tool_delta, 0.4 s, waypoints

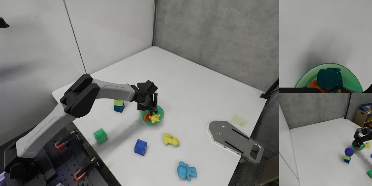R 71 656 544, 32 78 54, 95 -25 -21, 67. Camera 741, 1 69 73, 100 -1 0

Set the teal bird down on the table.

R501514528496501499501
